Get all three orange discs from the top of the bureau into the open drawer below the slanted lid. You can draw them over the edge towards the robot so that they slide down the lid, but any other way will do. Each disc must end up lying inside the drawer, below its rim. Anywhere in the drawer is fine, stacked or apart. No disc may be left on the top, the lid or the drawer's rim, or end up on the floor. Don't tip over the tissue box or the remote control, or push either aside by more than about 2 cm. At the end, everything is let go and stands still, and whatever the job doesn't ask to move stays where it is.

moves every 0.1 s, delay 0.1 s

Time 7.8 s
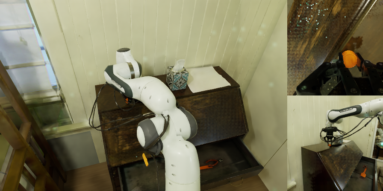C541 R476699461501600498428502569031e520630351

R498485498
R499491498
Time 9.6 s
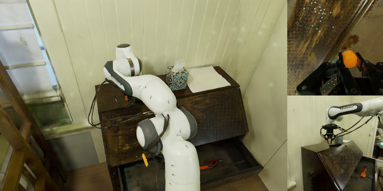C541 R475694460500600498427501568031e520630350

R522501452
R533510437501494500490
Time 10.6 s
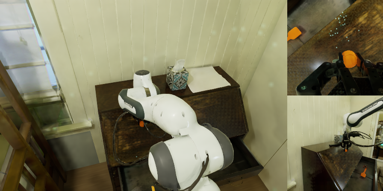C541 R500711419500600495407502536031e530608311

R542563441504475500490
R540566446504474500490
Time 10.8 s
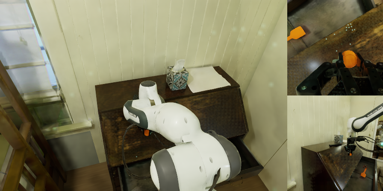C541 R507720410500600495403502524031e531607305

R538567450505474501490
R535570455504474501490
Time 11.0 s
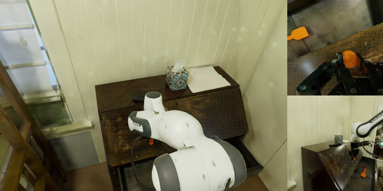C541 R513730402501600495401501511031e532607302

R533572458504474500490
R530575463504474500490
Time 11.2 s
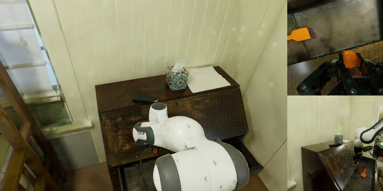C541 R518741395500600496400500499031e532607301

R528579468504473500490
R524580475503479499490
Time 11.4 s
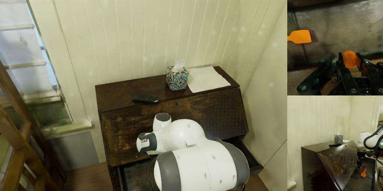C541 R523751389500600497401499486031e533607304

R521580480502485499490
R515575487501491499490
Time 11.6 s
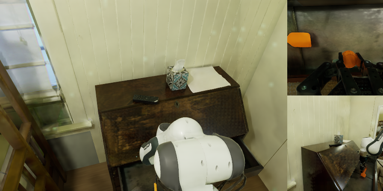C541 R526762385499600499403499477031e533608312

R511571492501494499490
R507563496501495499490
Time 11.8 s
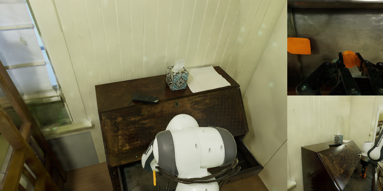C541 R529772382500600498403499475031e533611322

R503556499501496499490
R500546503501496500490
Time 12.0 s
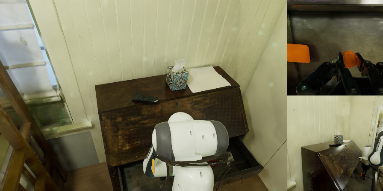C541 R531781380501600498403500474031e533616332

R496539506502496500490
R494530507502496501490
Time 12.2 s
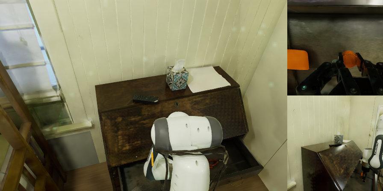C541 R532787379501600498403500474031e533620340

R494524507502496501490
R493517507502496501490
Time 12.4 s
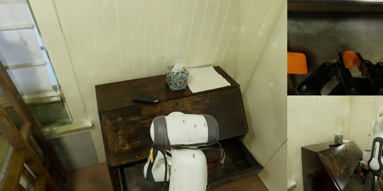C541 R533791379501600497403501474031e533623344

R493512506502496501490
R493508506502496501490
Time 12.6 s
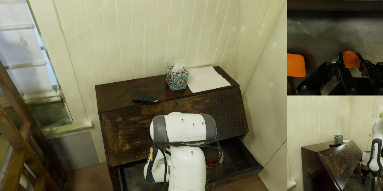C541 R533794379501600497403501474031e532625347

R493505505502496501490
R493504505503496501490
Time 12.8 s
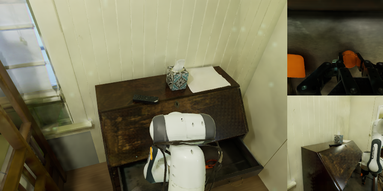C541 R533795380501600497403501474031e532626348

R493503504503496501490
R493503503502496501490
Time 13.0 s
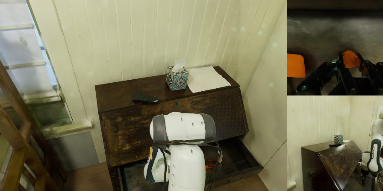C541 R533795380501600497404501473031e532626348

R493503502502497501490
R495502501
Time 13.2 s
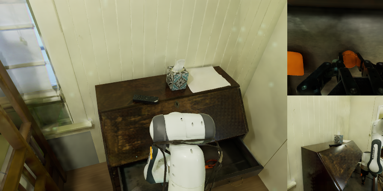C541 R532795380501600499404501471031e532627349

R496501501
R497500500
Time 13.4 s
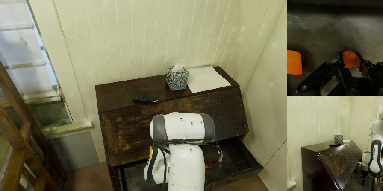C541 R531795381501600499405501470031e532627349

R498499500
R498499500
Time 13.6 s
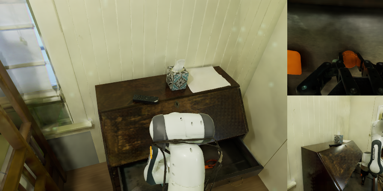C541 R531796381501600500405501469031e532627349

R498499500
hold
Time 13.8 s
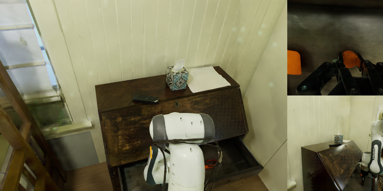C541 R531796381501600500405501470031e532627349

hold
hold
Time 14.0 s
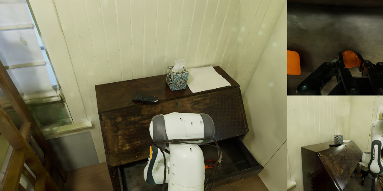C541 R531796381501600500405501470031e532627349

hold
hold
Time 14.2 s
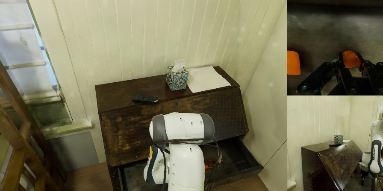C541 R531796381501600500404500471031e532627349

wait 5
R501501500
R501504500
R500506500
R500509500
R500511499
R500513499
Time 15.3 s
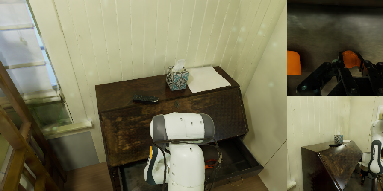C541 R531796381501600500404501471031e532628350

R500515500
R500515501
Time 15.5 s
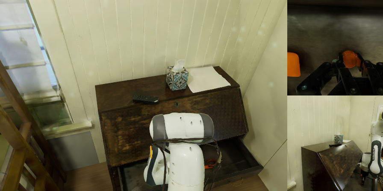C541 R531797380501600500404500471031e532628351

R500515501
R500515501
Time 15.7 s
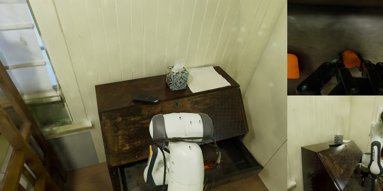C541 R531798380500600500404500471031e532629352

R500500500
hold
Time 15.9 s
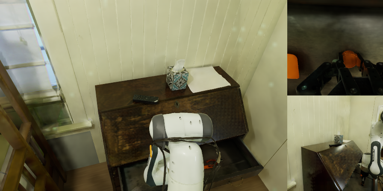C541 R531798380500600500404500471031e532630352

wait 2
R500500500500500500519
R500500500500500500519
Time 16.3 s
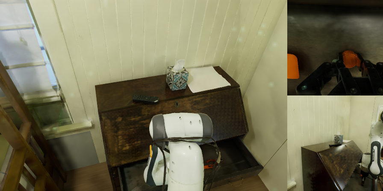C541 R531798380500600500404500471031e532630352

R500499500500500500519
R500499500500500500513
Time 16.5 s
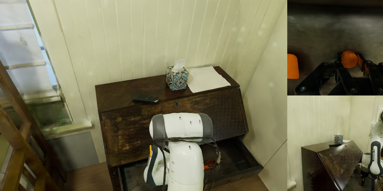C541 R531798380500600500404500471042e532630352

R500492500500500500508
R500484500
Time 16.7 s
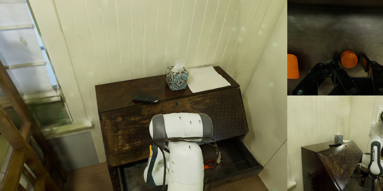C541 R531798380500600500404500471051e532630352

R500467499500500500518
R500451497499500500516
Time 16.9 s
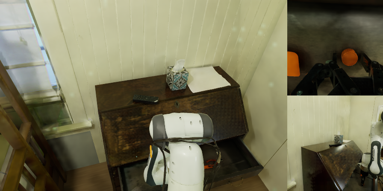C541 R531797382500600501404501471055e532628350

R500435494499500500531
R501425492499500500521
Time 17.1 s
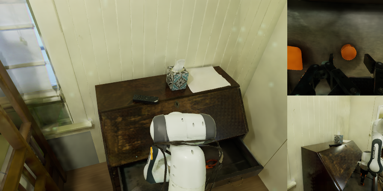C541 R531792383500600501404500471069e533624345

R501427490500500500514
R502433489500500500505
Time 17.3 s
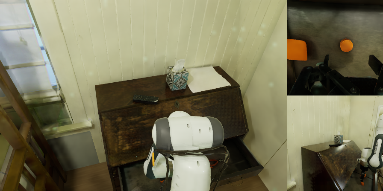C541 R530782384500600500404500471085e534617335

R502450487
R501465487
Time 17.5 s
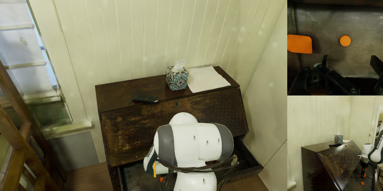C541 R531772384501600501404501471087e534612323

R500481488
R499491490
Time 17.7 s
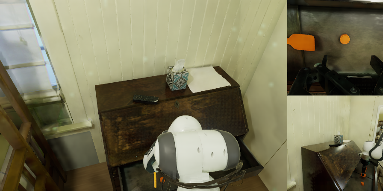C541 R531767383501600502404502471087e534609316

R499497491
R498500492
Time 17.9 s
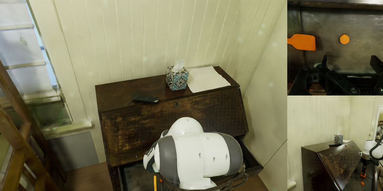C541 R531766382501600502404502471087e534609313

R498500493
R498500494
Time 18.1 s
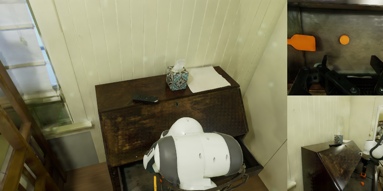C541 R531766382501600501404502471087e534608313

R499499496
R499499497
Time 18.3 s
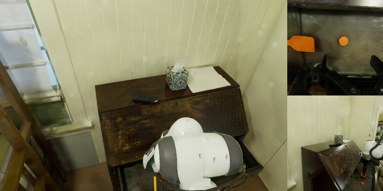C541 R531766381501600501404501471087e534608313

R499499498
R500499499
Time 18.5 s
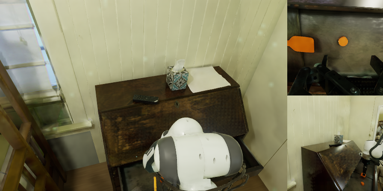C541 R531766381500600500404500471087e534608312

hold
hold
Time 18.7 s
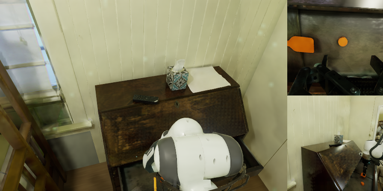C541 R531766380500600500404500471087e534608312

hold
hold
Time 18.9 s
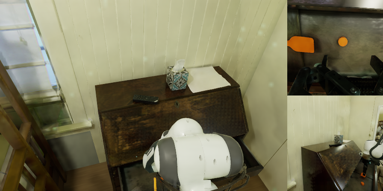C541 R531765380500600500404500471087e534608312

hold
hold
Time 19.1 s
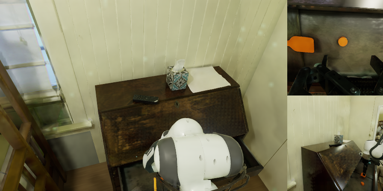C541 R531765380500600500404500471087e534608312

hold
hold
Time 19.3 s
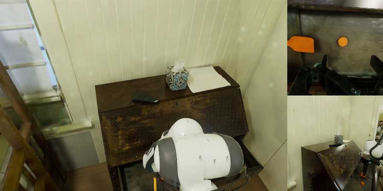C541 R531765380500600500404500471087e534608312

hold
hold
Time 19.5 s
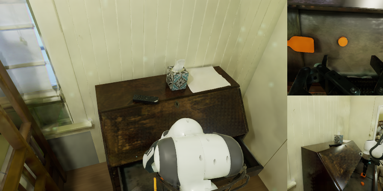C541 R531765380500600500404500471087e534608312

hold
hold
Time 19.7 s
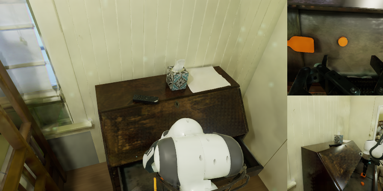C541 R531765380500600500404500471087e534608312

hold
hold
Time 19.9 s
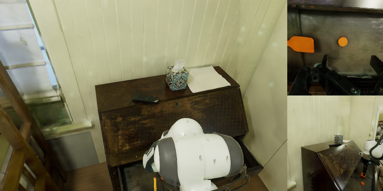C541 R531765380500600500404500471087e534608312

done
